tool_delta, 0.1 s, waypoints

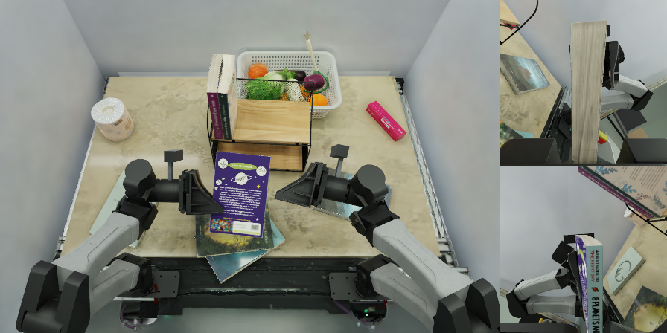R 72 710 315, -97 -3 23, 9 87 48, 69. L -76 749 296, 100 2 -2, 0 -83 -56, 17. Camera 959, 0 87 49, 100 0 0

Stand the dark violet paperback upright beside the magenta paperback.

R471503483504488507501 L474521509494503480483
